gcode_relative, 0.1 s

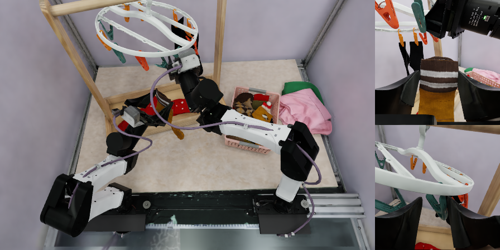R 390 71 423, 88 33 34, 32 -94 11, 49. L 293 132 323, 65 -58 50, -64 -76 -5, 71. Camera -158 16 955, 48 4 -88, 0 -100 -4

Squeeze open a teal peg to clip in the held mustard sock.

T1 G91 G1 X0.9 Y-0.6 Z0.0 A-0.6 B-0.2 C-3.6 S46.9
T2 G91 G1 X0.0 Y0.0 Z0.0 A0.0 B0.0 C0.0 S61.1
